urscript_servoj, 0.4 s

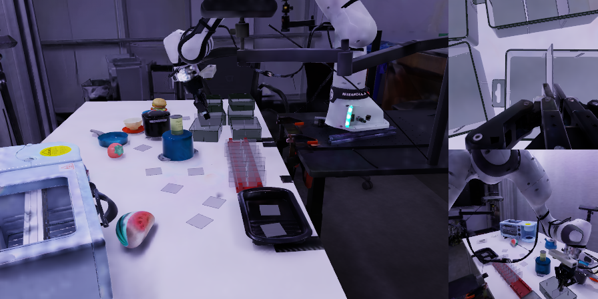R joints -9 36 -7 -108 1 123 -7, 503 -156 77, -38 4 -92, 14 99 -2, 7. Camera 500 1313 534, -4 -92 -38, -100 5 0
servoj([-0.1550, 0.6358, -0.1267, -1.8815, 0.0179, 2.1478, -0.1289])
rq_move(234)

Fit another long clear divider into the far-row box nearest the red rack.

servoj([-0.1580, 0.6541, -0.1258, -1.8711, 0.0204, 2.1648, -0.1320])
rq_move(255)
